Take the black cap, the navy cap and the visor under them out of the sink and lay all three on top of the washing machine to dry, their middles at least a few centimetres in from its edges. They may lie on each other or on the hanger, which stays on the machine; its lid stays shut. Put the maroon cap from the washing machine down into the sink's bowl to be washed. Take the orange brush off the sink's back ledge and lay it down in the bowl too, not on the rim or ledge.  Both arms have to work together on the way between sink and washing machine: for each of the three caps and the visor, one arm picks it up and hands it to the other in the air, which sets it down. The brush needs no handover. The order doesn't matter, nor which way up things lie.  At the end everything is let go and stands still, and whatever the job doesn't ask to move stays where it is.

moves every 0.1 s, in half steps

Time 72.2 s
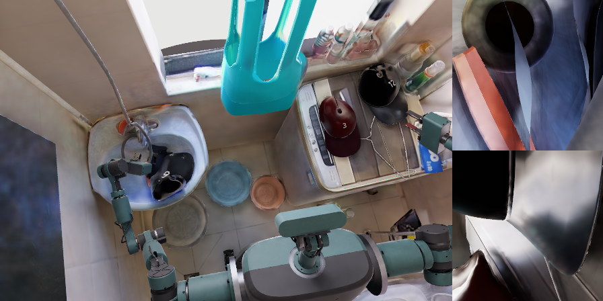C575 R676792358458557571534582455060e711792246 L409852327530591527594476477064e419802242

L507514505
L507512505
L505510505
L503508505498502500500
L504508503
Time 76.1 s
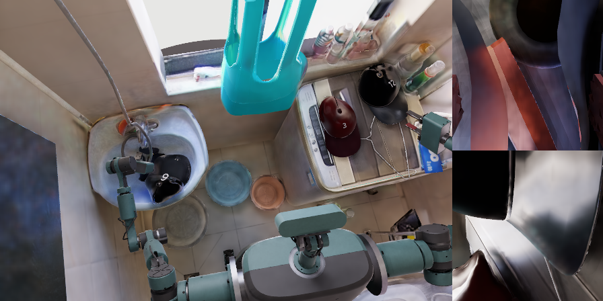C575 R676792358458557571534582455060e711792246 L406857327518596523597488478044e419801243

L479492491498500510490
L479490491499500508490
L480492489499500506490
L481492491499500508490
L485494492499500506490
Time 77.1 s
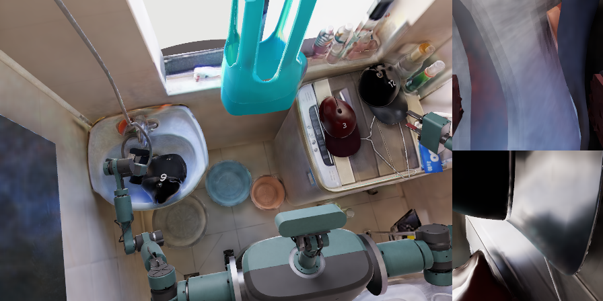C575 R676792358458557571534582455060e711792246 L397853324506597521598499478043e416801241

L491496494499502504490
L493498495
L494498497
L494498497500500502490
L495498495
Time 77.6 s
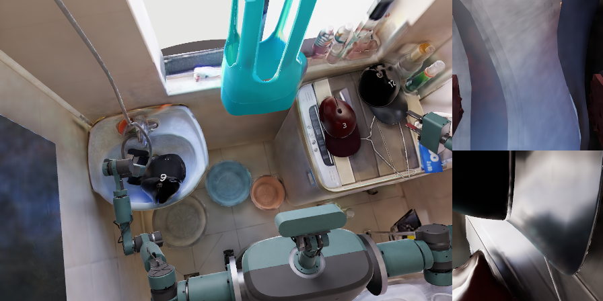C575 R676792358458557571534582455060e711792246 L395852323504598521597501478043e415800240

L495498495498500502490
L494498497
L496498497500500502490
L496498497
L496498497500500502490
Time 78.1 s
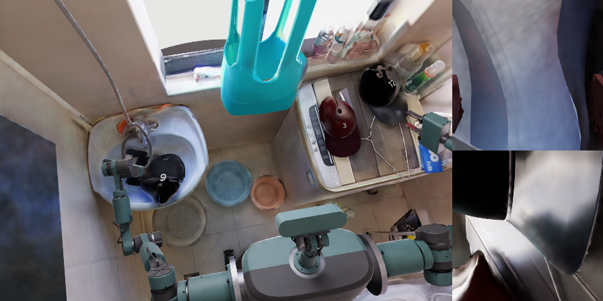C575 R676792358458557571534582455060e711792246 L393851323502598521597502478043e415800240

L494498497
L494500497500500502490
L496498497
L497498495498500502490
L494498497
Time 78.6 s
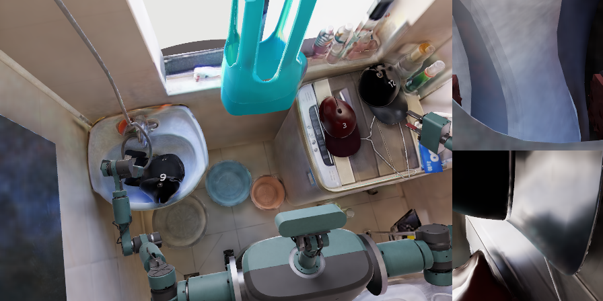C575 R676792358458557571534582455060e711792246 L392851322501598520597504478043e414800240

L494498497500500502490
hold
hold
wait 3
L501496496494498513490
L501490492488494526490
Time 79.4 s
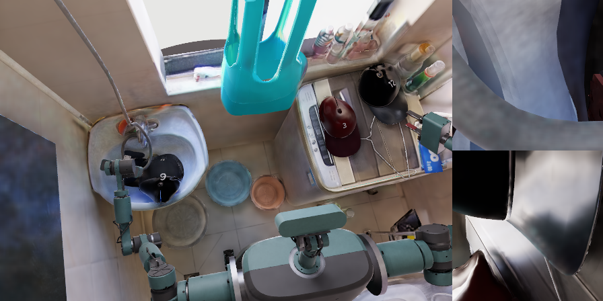C575 R676792358458557571534582455060e711792246 L391850321492598517597512480043e414800241

L501490492485494530490
L501490494485494530490
L503488496487494530490
L503488494487492530490
L505488497487492530490
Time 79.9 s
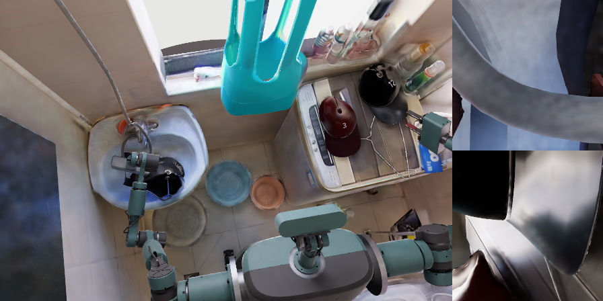C575 R676792358458557571534582455060e711792246 L391847319463593502592536483043e419800247

L506486499487492530490
L506486501487490530490
L506486501489490529490
L508486503489490529490
L508488501487490530490
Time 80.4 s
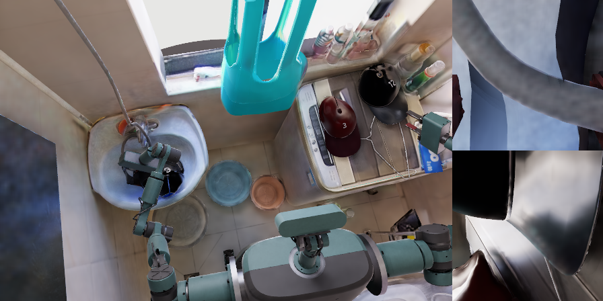C575 R676792358458557571534582455060e711792246 L393844318439578486579559486043e425798255

L506492503493496517490
L502496502
hold
hold
hold
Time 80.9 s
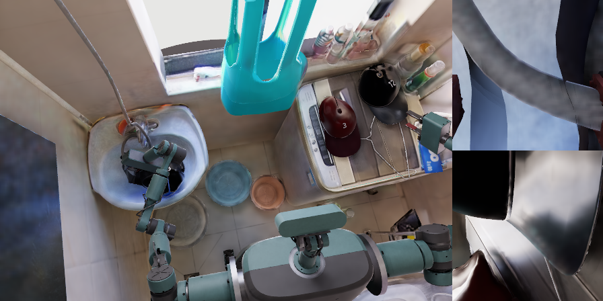C575 R676792358458557571534582455060e711792246 L394843318436575484577562485043e428797258

hold
L490496496
L479492493
L475492490
L483494493
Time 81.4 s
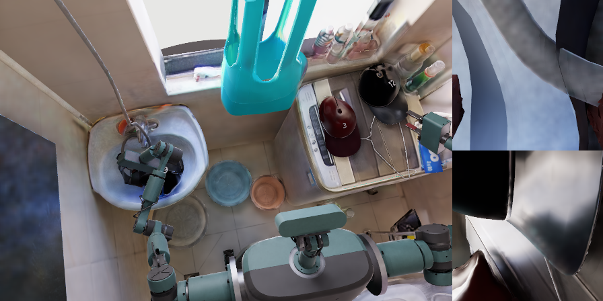C575 R676792358458557571534582455060e711792246 L390841317436575484577563486043e425797256

L483494493
L477492492
L475492490
L483494493
L485492493
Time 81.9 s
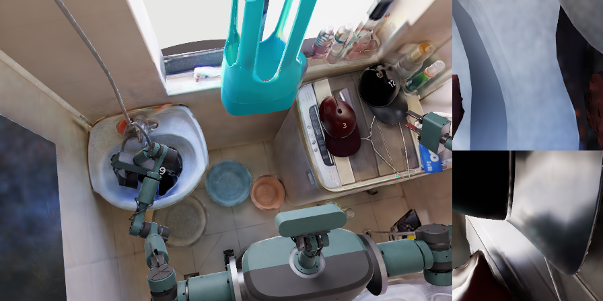C575 R676792358458557571534582455060e711792246 L385839315436575484577563486043e422796254

L481488491
L478488488
L485492493
L493488495
L493478493
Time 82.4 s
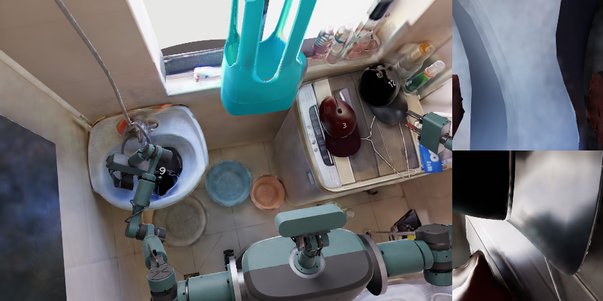C575 R676792358458557571534582455060e711792246 L381836313436575484577562486043e419796253

L493474491
L493474491
L495480493
L499480494500500498490
L501476492501500496490
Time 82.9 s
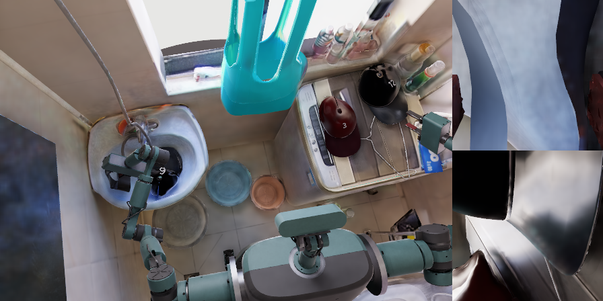C575 R676792358458557571534582455060e711792246 L380830311436575484577562486043e416795252

L501474492501500496490
L503474494501500494490
L503474494
L503474494501500496490
L501486496
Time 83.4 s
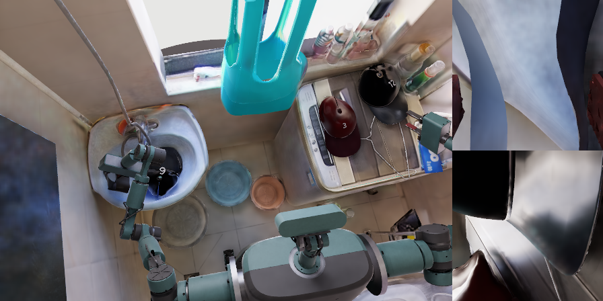C575 R676792358458557571534582455060e711792246 L381823309440578485580559486043e415793252

L502486498501500496490
L507478495501500492490
L509472495503500492490
L509474495501500492490
L507474495501500492490
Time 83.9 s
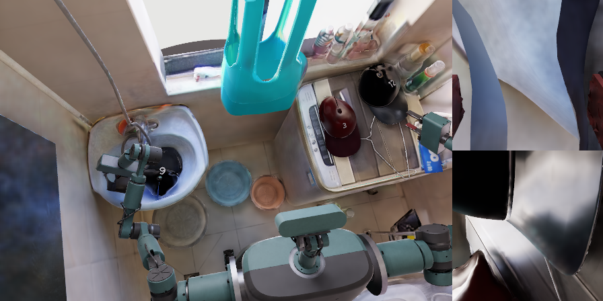C575 R676792358458557571534582455060e711792246 L382817308445582486583553487043e414792253

L507474497501500492490
L509474497501500492490
L509476495501500492490
L503488496
hold
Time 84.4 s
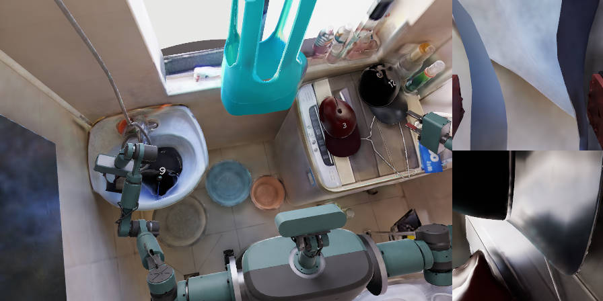C575 R676792358458557571534582455060e711792246 L384812307450585486586549487043e415790255

hold
hold
L545508511503508492490e519512505
L643520527508528473490e563534514
L708520528513544458490e594546517
L668508513510536465490e579536511
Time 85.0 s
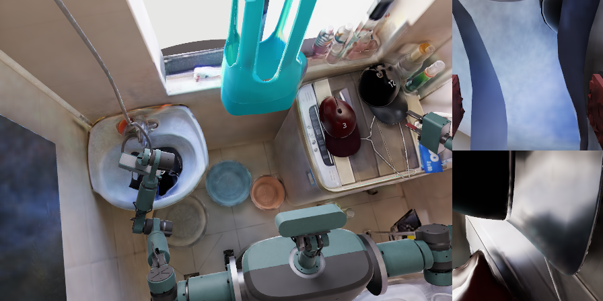C575 R676792358458557571534582455060e711792246 L414814311467594502590532471043e425796257

L571502501504514486490e534514503
L512502500
hold
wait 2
L526502514503506494490e511500506
L601504553515524484490e542504517
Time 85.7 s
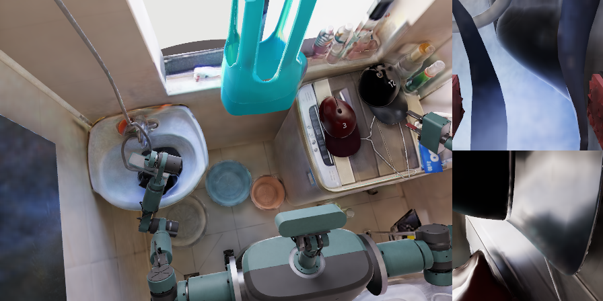C575 R676792358458557571534582455060e711792246 L424815314474596508589527464043e432798259

L698496593527544470490e583506528
L779470602537558457490e614502535
L833430582543564448490e630494533
L696448538524536467490e576492518
L692426513524534467490e574486516
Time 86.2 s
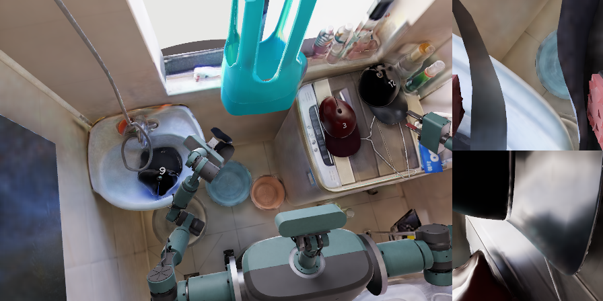C575 R676792358458557571534582455060e711792246 L490804334519590539572514432043e457797266

L770378497534548453490e605478517
L745368475530546454490e597474514
L644412475517528472490e560480508
L553464488506510491490e524492504
L509494497
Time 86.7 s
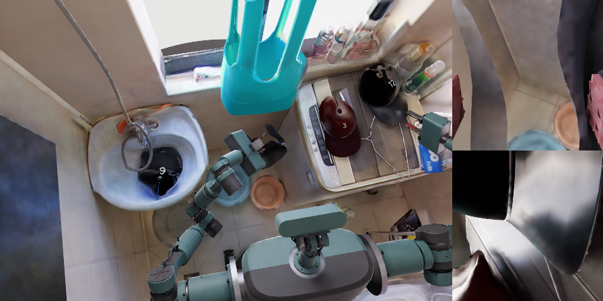C575 R676792358458557571534582455060e711792246 L531782330552574543555510417043e474793268

hold
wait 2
R481496495502498500500e491510503
R432486481506486501500e472528512
R378468464512474500500e448546524
R347450447518468501500e426558535
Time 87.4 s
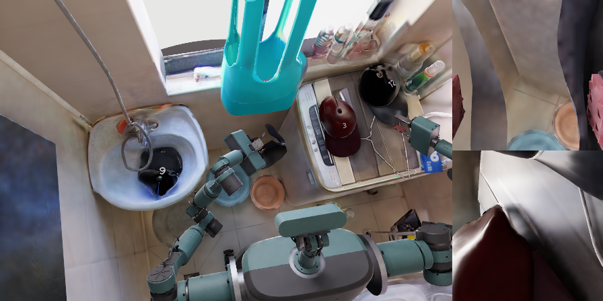C575 R657787352449552568539585465060e703799250 L531782330552574543555510417043e474793268

R339434429524468502500e409562538
R357424422528470501500e403556539
R385426423528476501500e407544538
R417438436524484504500e423530528
R454462460514490502500e453516517
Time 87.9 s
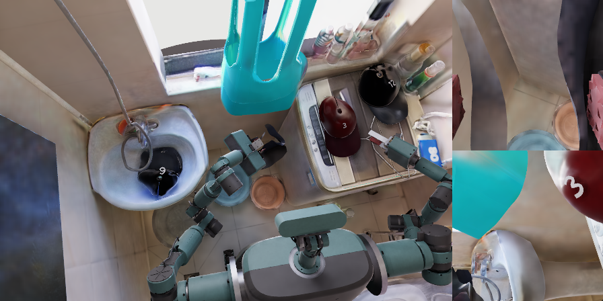C575 R626770333433536565543590494060e681811258 L531782330552574543555510417042e474793268

R484486485506496501500e483504507
R498496498
R500500500
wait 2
R488508502498498500500e491502505
R450528506494492499500e463510506
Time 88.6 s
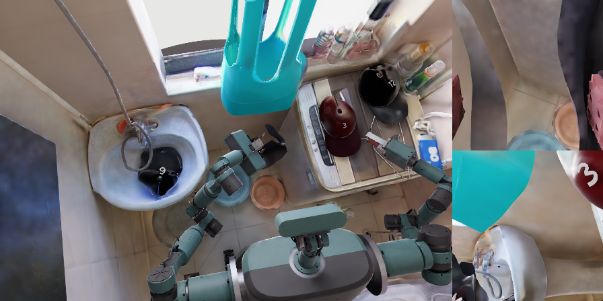C575 R623771333432536564544590496060e676812259 L531782330552574543555510417042e474793268

R400548504492484499500e424520508
R357558495490478498500e392524505
R325554480492474497500e374518502
R306538462497470495500e363508496
R308516447501470494500e365498494
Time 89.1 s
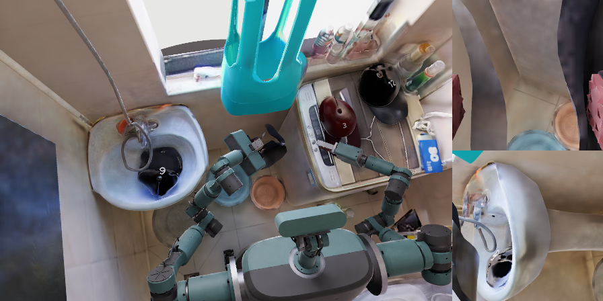C575 R580783328421542544548588501060e647816260 L531782330552574543555510417042e474793268

R329496440507474495500e378490488
R369486444509478497500e407486485
R423486463504488499500e443490491
R472492487e478494498
R494498497
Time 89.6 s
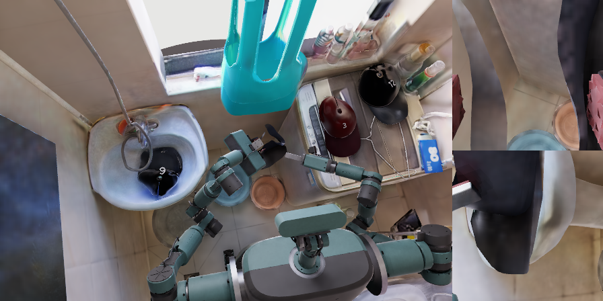C575 R556781318417542536549587512060e629814258 L531782330552574543555510417042e474793268

hold
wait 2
R474510512e492498497
R426534531e479496491
R420538530e477496490
R462518512e489498494
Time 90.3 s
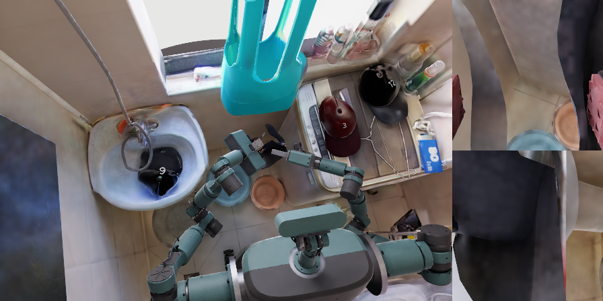C575 R545787323417543535550586511060e626813257 L531782330552574543555510417042e474793268

R494504501
hold
hold
hold
R498500500500498500460
R500500500500498500460
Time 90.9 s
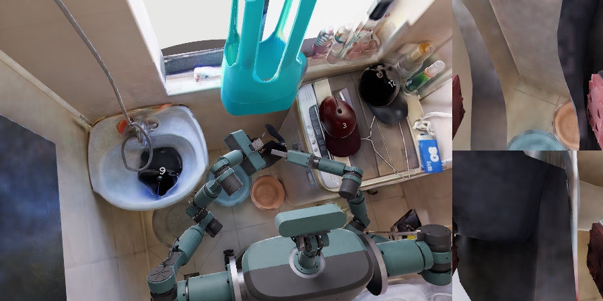C575 R544787323417543535549586511035e625813257 L531782330552574543555510417042e474793268

R500500500502500500460
R500500500500500500473
R500500500500500500487
R500498500500500500487
R500500500500500500487
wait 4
L502500500500500500518
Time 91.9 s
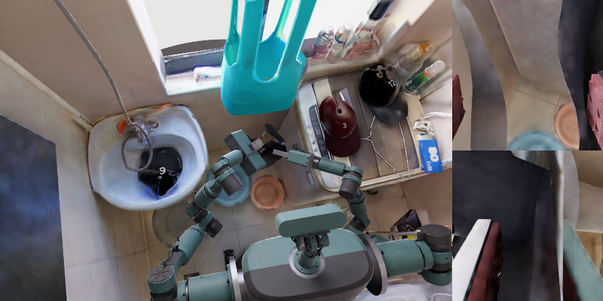C575 R544788323417543535549586512014e626813257 L531782330552574544556510417044e474793268

L500500500500500500518
L500500500500500500513
hold
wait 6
L489482492e499494506
L464444472e501476520
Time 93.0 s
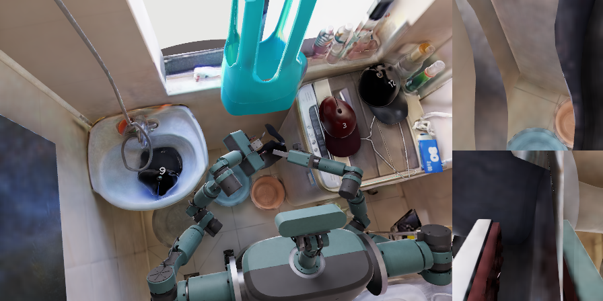C575 R544788323417543535549586511014e626813257 L530781329551574543555510417060e473792269

L448422455e501464529
L457440463e502470523
L482476487e501488508
L496496497
hold
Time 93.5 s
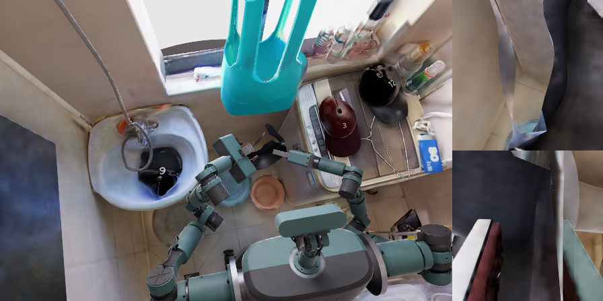C575 R544788323417543535549586511014e627814256 L521770323551574544555510417060e474787273

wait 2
R514504502498502502490e509504497
R555518509491506505490e531512487
R607534515483514507490e559522471
R653540517480520511490e586526455
R689536506480524511490e609524441
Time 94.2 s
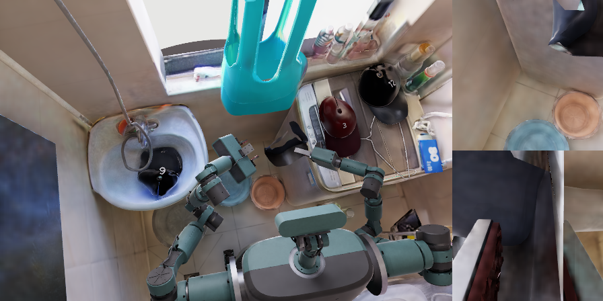C575 R571794326418541540543590495014e641818249 L521770323551574544556510417060e474787273

R712522490485528508490e623516429
R714502468493528505490e629504420
R701482449498524498490e627488415
R674464437503518492490e622476424
R638454433508514489490e607466430
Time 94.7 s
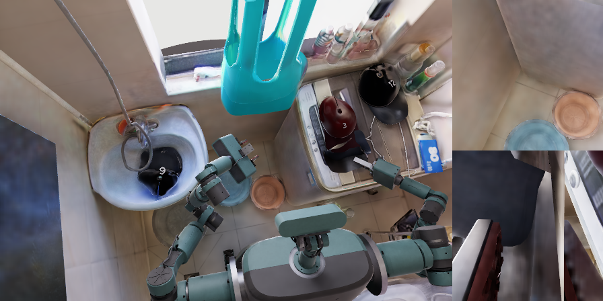C575 R619791316427542554539590483014e671817230 L521770323551574544556510417060e474787273

R601454437508510485490e587464441
R565462448506504487490e565468460
R533478469506500491490e536480475
R510492489e512492490
R502500498
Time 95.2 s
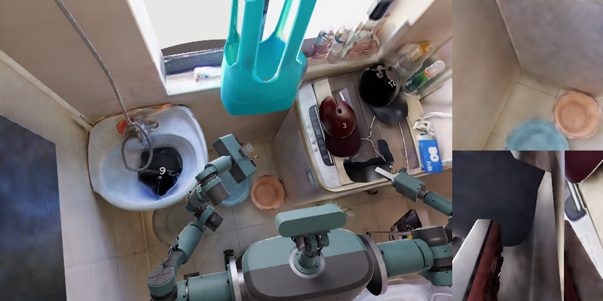C575 R635783305433545560547587487014e686810220 L521770323551574544556510417060e474787273

R500500500
R500500498
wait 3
R537516510487516506490e505494481
R622548524460552520490e514476435
R687570520449576528490e519462406
R658556503462562520490e512466425
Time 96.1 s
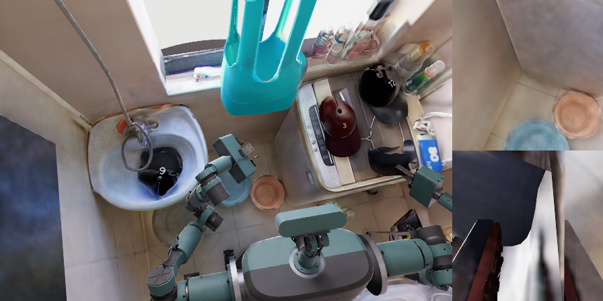C575 R658791308449552568524585453014e688806209 L521770323551574544556510417060e474787273

R567524497485526508490e505484468
R511504498
hold
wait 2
R500508502
R499514504
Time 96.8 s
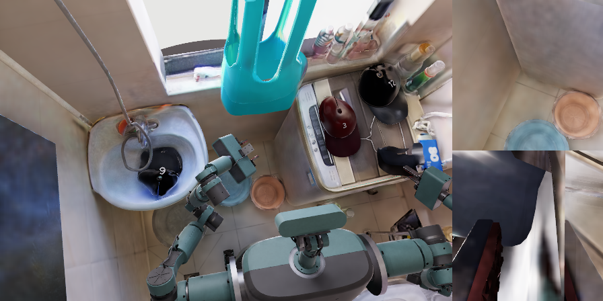C575 R667795308455555570516582445014e688804205 L521770323551574544556510417060e474787273

R497516504
R497514504
R497512504
R499512504
R500510502
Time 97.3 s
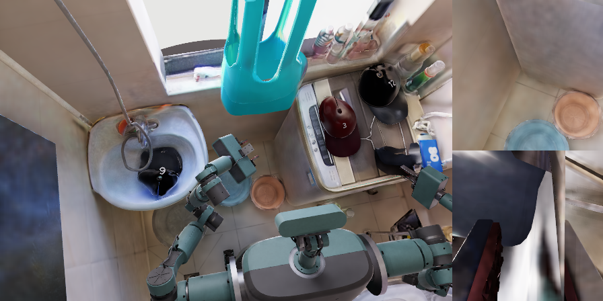C575 R666799309455555570516582445014e685806204 L521770323551574544556510417060e474787273

R498510502
R498510502
R500508502
R500506502
R500506502
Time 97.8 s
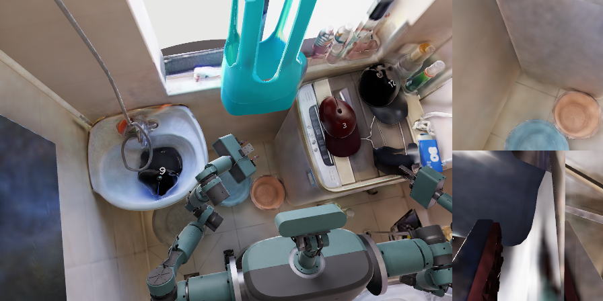C575 R666801310455555570516582445014e683806204 L521770323551574544556510417060e474787273

R500506502
R498506502
R498506502
R500506502
R500506502
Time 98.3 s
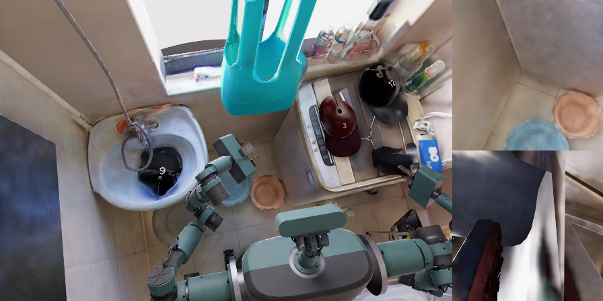C575 R665802310455555570516582445014e682807204 L521770323551574544556510417060e474787273

R500506502
R500506500
R500506500
R500504502
hold
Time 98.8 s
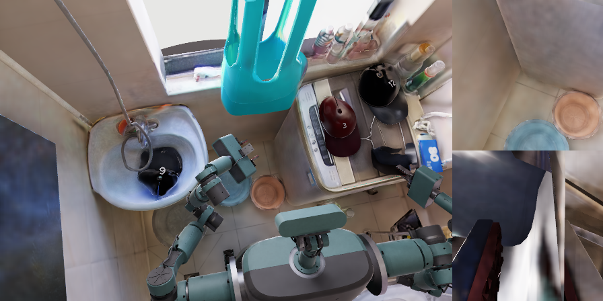C575 R665804311455555570516582445014e681807204 L521770323551574544556510417060e474787273

hold
hold
hold
R500502500500500500521
R500502500500500500521
R500502500500500500512
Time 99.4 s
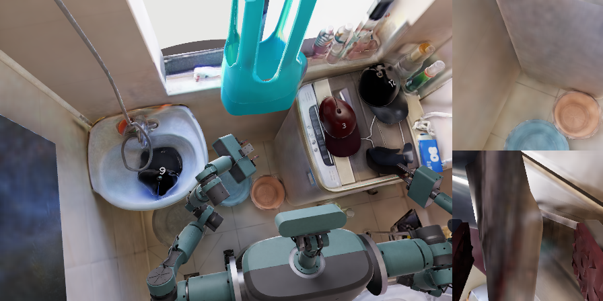C575 R665804311455555570516582445034e681807203 L521770323551574544556510417060e474787273

hold
R500502498
hold
R506498489
R511492482
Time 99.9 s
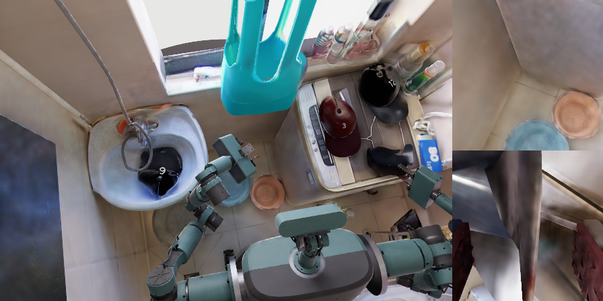C575 R666804309455555570515582445034e680807202 L521770323551574544556510417060e474787273

R513490480
R513492480
R511492480
R508494485
R508488489500500500526
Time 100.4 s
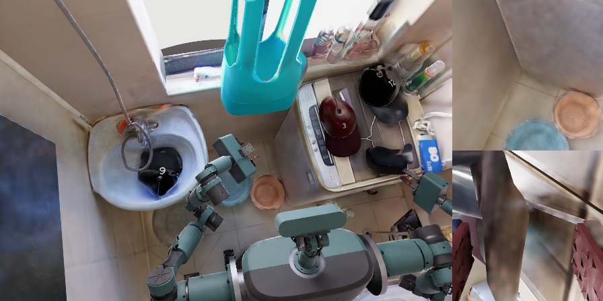C575 R669801305455555570515582445041e681805199 L521770323551574544556510417060e474787273

R508480489500500500526
R508476489500500500512
R506476489
R506476489
R508476487
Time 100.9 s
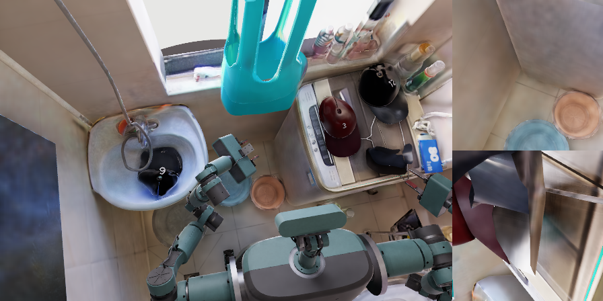C575 R671795302455555570515582445060e686802198 L521770323551574544556510417060e474787273

R508480489
R503492494
hold
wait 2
L493504505498498500500e496502499
L475518516492490497500e486508496
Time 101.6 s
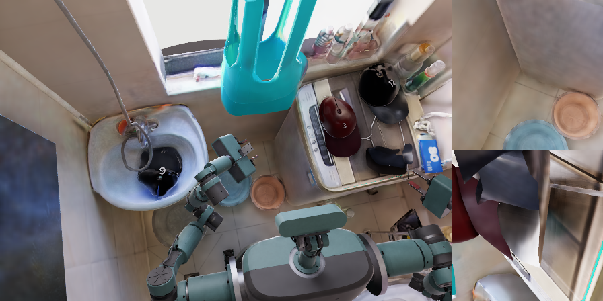C575 R672793301455555570515582445060e687801197 L521770323551574544556510418060e474787273

L449536528483478493500e475518492
L423554538475468490500e464524486
L398568542472460487500e453530480
L376580543468452485500e443534475
L356588537466444482500e438534470
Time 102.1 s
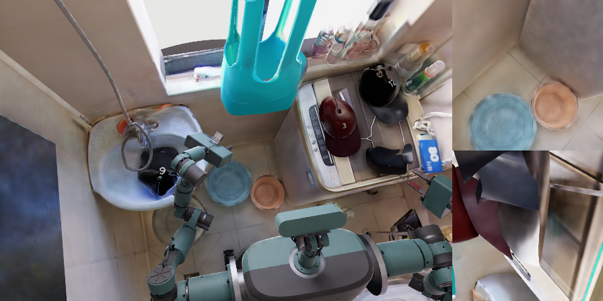C575 R672793301455555570515582445060e687801197 L494787334545579542582482446060e461794268

L338592526466440482500e435534463
L323592514468438483500e433532461
L318588499471434481500e434528457
L316582484473434479500e436524455
L320572473477436482500e438518456
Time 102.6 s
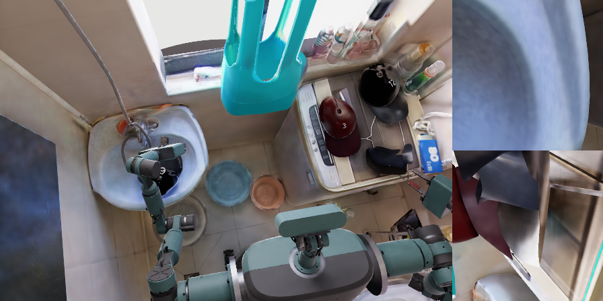C575 R672793301455555570515582445060e687801197 L445810335534583543590458511060e444802257

L328560462481440483500e444514457
L345550455486446486500e452512460
L366538454490450488500e459508463
L391528458492460489500e466504470
L422516467495472493500e475502480
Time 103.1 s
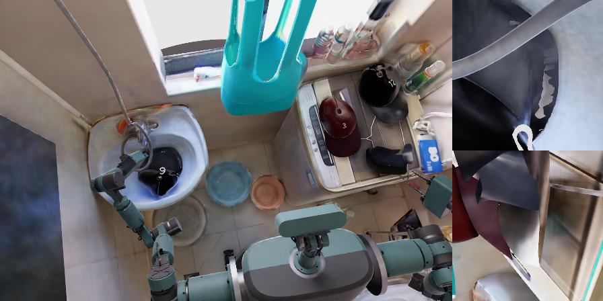C575 R672793301455555570515582445060e687801197 L409821323524585547569451553060e433805247

L457508481498484498500e486502488
L485504493e495500495
hold
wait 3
L495514505501498496500e500500498
L483546516506496491500e506506491
